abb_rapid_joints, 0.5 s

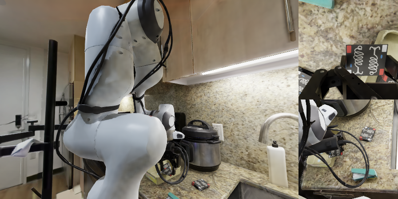R joints 31 -2 -4 -157 1 156 12, 348 182 68, -1 0 -100, -26 97 1, 64. Camera -100 -287 404, 59 80 6, 81 -59 -4
MoveAbsJ [31.3,-2.0,-4.1,-157.2,1.2,155.5,11.6], vmax, fine, tool0;
g_MoveTo 63.8;

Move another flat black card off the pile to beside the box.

MoveAbsJ [32.3,-1.0,-1.8,-158.4,0.2,158.2,26.5], vmax, fine, tool0;
g_MoveTo 54.2;
